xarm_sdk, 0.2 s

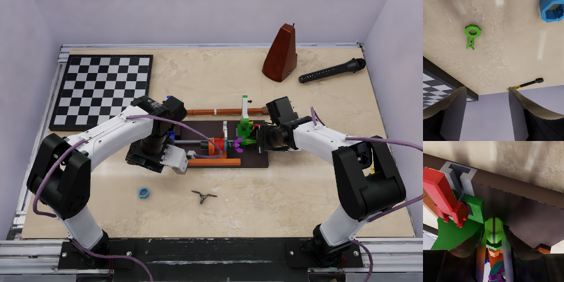R 328 -135 38, 36 21 -91, -93 1 -37, 18. L 261 207 95, 6 26 -96, -96 28 2, 49. Camera -165 -13 957, 48 1 -88, 0 -100 -1
right.set_servo_cartesian([327.7, -134.5, 38.5, -158.0, 11.3, -85.9])
right.set_gripper_position(173)
left.set_servo_cartesian([261.3, 207.1, 94.5, 178.7, 15.5, -106.6])
left.set_gripper_position(476)

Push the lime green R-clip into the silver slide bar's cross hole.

right.set_servo_cartesian([327.7, -134.7, 38.5, -157.9, 11.3, -85.9])
right.set_gripper_position(34)
left.set_servo_cartesian([269.8, 193.7, 85.9, 180.9, 14.2, -115.2])
left.set_gripper_position(486)
